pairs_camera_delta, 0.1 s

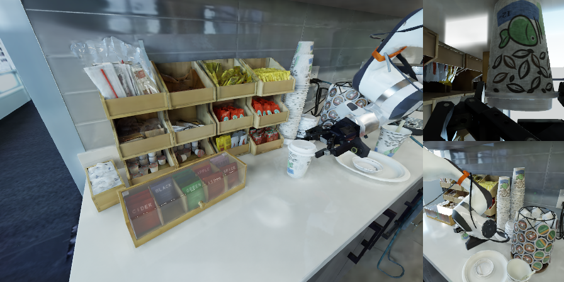R 333 27 592, -89 45 8, 16 47 -87, 85. Camera 418, -2 -88 -47

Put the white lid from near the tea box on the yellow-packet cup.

position x=+0 y=+0 z=+0 rotation rx=-0.1 ry=+0.0 rz=-0.1 grip=+3
